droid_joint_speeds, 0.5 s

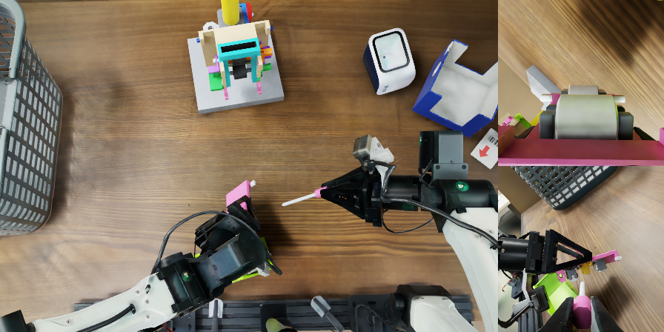R joints -1 66 40 -45 -69 -39, 209 -98 198, 14 93 -35, 81 -31 -49, 13. L joints -63 62 19 -9 -34 89, 201 68 90, 73 -22 -65, -34 70 -63, 61. Camera 44 41 903, 29 0 -96, -2 -100 0

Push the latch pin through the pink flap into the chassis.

[-0.09, 0.53, 0.38, -0.01, 0.00, 0.18, 1.00, 0.01, -0.09, 0.14, -0.23, -0.03, -0.18, 0.51]
